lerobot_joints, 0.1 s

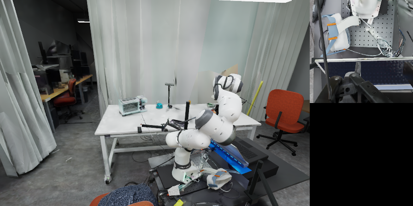R joints -95 -58 -47 -121 -31 66 45, 324 29 429, -23 -3 -97, -4 100 -2, 70. Camera -458 -783 926, 28 90 -34, 95 -30 0
{"j1.pos": -95.1, "j2.pos": -58.2, "j3.pos": -46.8, "j4.pos": -120.6, "j5.pos": -30.8, "j6.pos": 65.7, "j7.pos": 45.2, "grip.pos": 80}

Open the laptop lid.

{"j1.pos": -100.9, "j2.pos": -67.9, "j3.pos": -43.4, "j4.pos": -135.7, "j5.pos": -35.6, "j6.pos": 74.3, "j7.pos": 47.5, "grip.pos": 57}
